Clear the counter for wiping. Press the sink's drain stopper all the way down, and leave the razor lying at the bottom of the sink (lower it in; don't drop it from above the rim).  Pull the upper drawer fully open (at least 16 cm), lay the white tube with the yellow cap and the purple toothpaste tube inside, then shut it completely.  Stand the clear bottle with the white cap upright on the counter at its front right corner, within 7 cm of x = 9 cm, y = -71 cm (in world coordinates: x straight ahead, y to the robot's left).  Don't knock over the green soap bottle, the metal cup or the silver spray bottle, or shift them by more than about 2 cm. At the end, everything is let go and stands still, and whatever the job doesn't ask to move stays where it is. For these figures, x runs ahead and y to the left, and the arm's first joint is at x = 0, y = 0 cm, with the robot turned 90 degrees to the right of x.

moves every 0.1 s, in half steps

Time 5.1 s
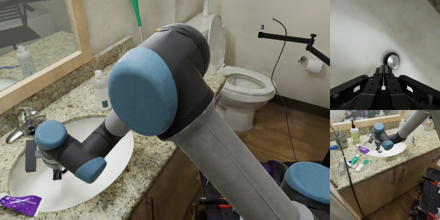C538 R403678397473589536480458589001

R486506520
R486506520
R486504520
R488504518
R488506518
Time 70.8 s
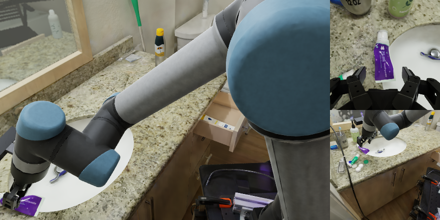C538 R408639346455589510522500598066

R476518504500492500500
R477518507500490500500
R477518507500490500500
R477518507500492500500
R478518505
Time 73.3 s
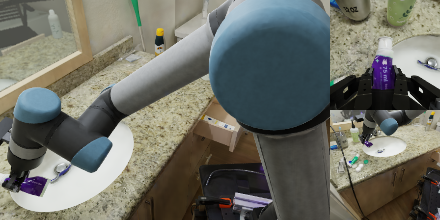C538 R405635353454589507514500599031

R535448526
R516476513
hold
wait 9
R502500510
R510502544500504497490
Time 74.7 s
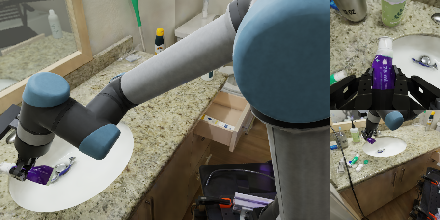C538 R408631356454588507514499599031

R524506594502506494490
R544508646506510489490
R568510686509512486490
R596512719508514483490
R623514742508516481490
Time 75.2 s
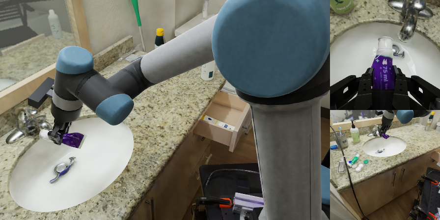C538 R423633394464592515522493597031

R657516754505516478490
R692516753503518477490
R632508658501512486490
R649508649499512486490
R689510658495514483490
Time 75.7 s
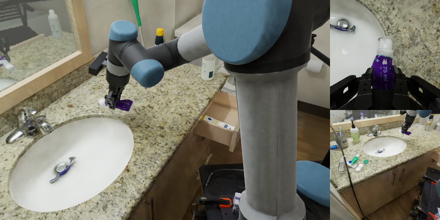C538 R458636439479596518531489594031

R668508639497512485490
R679506619496512486490
R712508613493512487490
R688506598493512489490
R687506574492510488490
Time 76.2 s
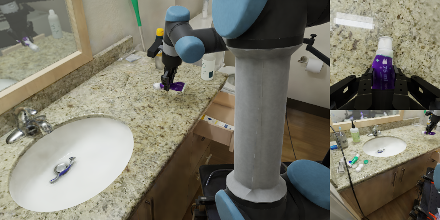C538 R502638466491598515539489591031

R709506563489512488490
R783506570484514487490
R759504540485514493490
R732504518487512494490
R698502503488510496490
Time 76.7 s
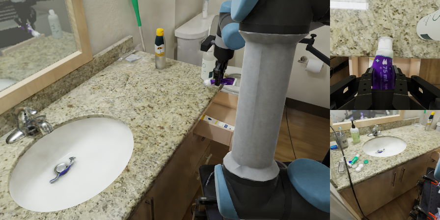C538 R557640476499600504548497588031

R660500493490508497490
R617498489493506499490
R572500491
R531500497
R507500501
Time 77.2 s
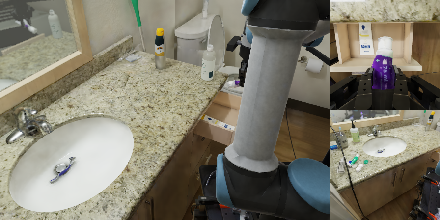C538 R577640474500600500551500586031

hold
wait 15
R500512500
R497524500
R497532500
R498532499
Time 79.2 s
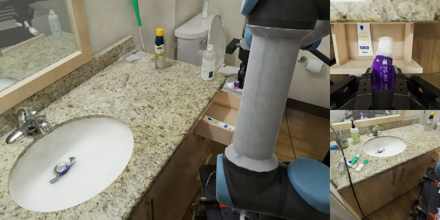C538 R577644475500600500551500586031

R498534499
R497536497
R497536497
R498534496
R498534496
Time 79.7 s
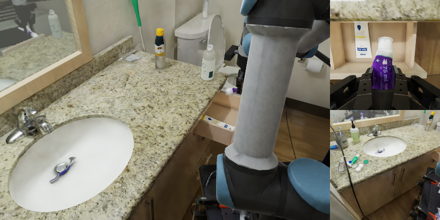C538 R576651475500600501551499586031

R497534497
R497536497
R497536497
R497536497
R494534498
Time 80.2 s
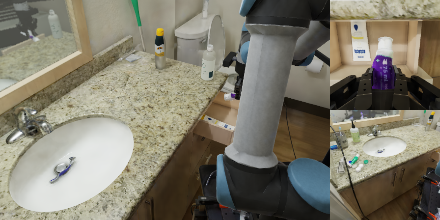C538 R576658476500600501551499586030

R490532500
R487530503500500503490
R482526506
R478522508501500506490
R474520510501500506490
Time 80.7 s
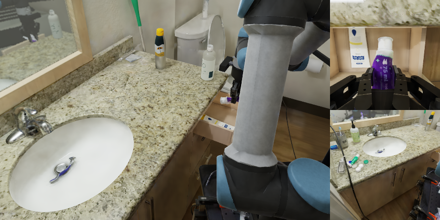C538 R572664477498600501551500586030

R474518513502500507490
R474518513505500507490
R477518512505500507490
R482522509507500513490
R485528506509500518490
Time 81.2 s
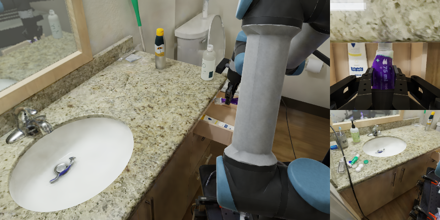C538 R567668480491599505551500586030

R490532502512500523490
R494534501512500523490
R498534499514500524490
R497532497514500524490
R497532497514500524490
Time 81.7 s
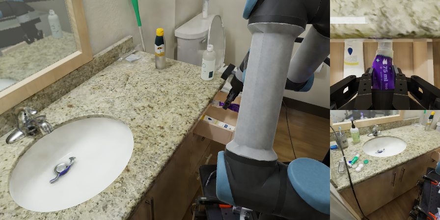C538 R566675481473595516551499586030

R496532499513500526490
R498534499511500522490
R497534497511500519490
R500534497507500511490
R500532497502500507490
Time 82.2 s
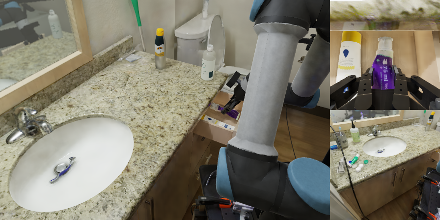C538 R565682481460588524551500586030

R501522496499500502522
R500510497499500502522
R501502498500500500522
R500502497500500500516
hold
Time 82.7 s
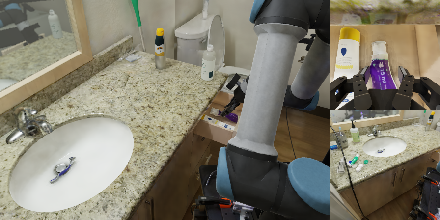C538 R565684481460588524551500586052

hold
R513470490
R527440483
R545406472500500497500
R551398469498500496500
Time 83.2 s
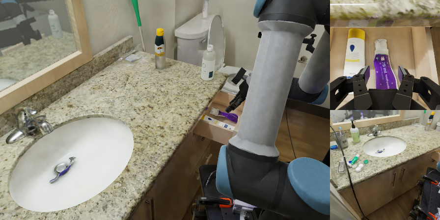C538 R570673478460589523551500586052

R561394457491500485500
R564400449485500475500
R569404443481500466500
R568404445482500465500
R568404445482500468500
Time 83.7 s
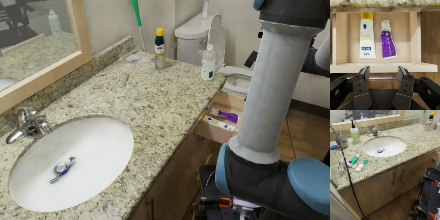C538 R585651466480597511551501586052

R567404446482500468500
R545438467491500480500
R520470488498500490500
R502496501
R500496500
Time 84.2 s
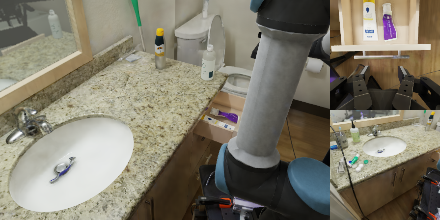C538 R592641460491599505551500586052

hold
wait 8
R503518500
R513562497498500499500
R522620489498500496500
R526660475495500493500
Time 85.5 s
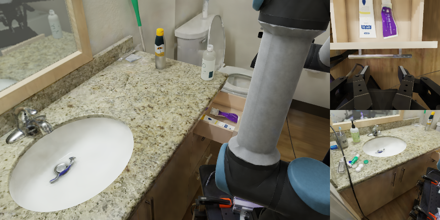C538 R594655459493600505551499586052

R521666461495500493500
R515642456495500496500
R508596465
R502544481
R501512493
